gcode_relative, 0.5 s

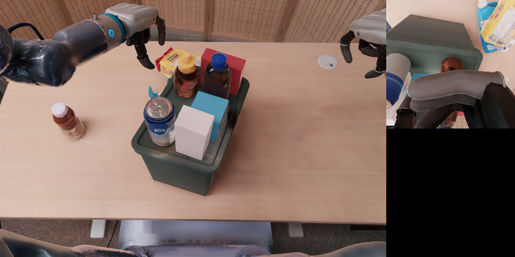R 400 -326 410, -19 7 -98, 86 49 -13, 40, tips -27 92 114, -46 129 133, -46 75 91, -54 66 71, -70 67 55. L 456 93 376, -7 -39 -92, 97 -23 2, 62, tips -3 83 128, 11 138 140, 18 75 88, 38 80 89, 57 85 83. Camera -1 -4 860, 48 1 -87, 3 -100 0

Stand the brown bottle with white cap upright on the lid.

T1 G91 G1 X0.0 Y0.0 Z0.0 A0.0 B0.0 C0.0 S43.9
T2 G91 G1 X6.9 Y61.8 Z-14.5 A1.7 B-1.1 C1.1 S68.9
